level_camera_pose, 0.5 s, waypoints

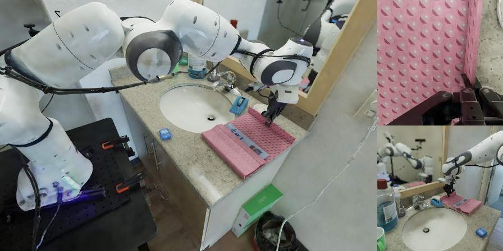R 346 569 597, 1 100 1, 82 -1 57, 4. Camera 597, 0 70 71, 100 0 0
R587642399501600501582499557004

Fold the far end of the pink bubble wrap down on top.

R586643399500600500583500556000
